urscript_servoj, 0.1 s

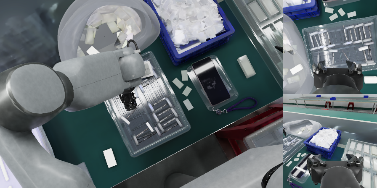R joints 83 -73 -86 115 5 -29 -79, 300 -449 216, 75 34 -57, 41 -91 0, 89. L joints 133 86 -63 -98 -76 33 18, 385 43 92, 0 0 -100, -98 19 0, 78. Camera 170 102 1144, 18 -9 -98, -46 -89 0
servoj([1.4548, -1.2675, -1.5019, 2.0105, 0.0907, -0.4990, -1.3837]) # right
rq_move(0) # right
servoj([2.3160, 1.5048, -1.1041, -1.7078, -1.3211, 0.5789, 0.3107]) # left
rq_move(31) # left

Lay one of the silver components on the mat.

servoj([2.3268, 1.5111, -1.1025, -1.6939, -1.3179, 0.5761, 0.3129]) # left
rq_move(152) # left
